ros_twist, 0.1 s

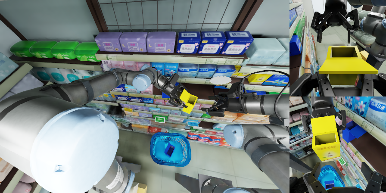R 400 -214 235, 32 67 -67, 87 -49 -7, 88. L 405 -131 222, -34 -86 -39, -93 36 1, 63. Camera 68 1 765, 53 18 -83, 19 -98 -10

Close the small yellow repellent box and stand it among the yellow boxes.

right_twist: {linear: {x: -0.055, y: 0.021, z: -0.036}, angular: {x: 0.14, y: -0.21, z: 0.32}}
right_gripper: {position: 0.088}
left_twist: {linear: {x: 0.000, y: 0.000, z: 0.000}, angular: {x: 0.00, y: 0.00, z: 0.00}}
left_gripper: {position: 0.023}
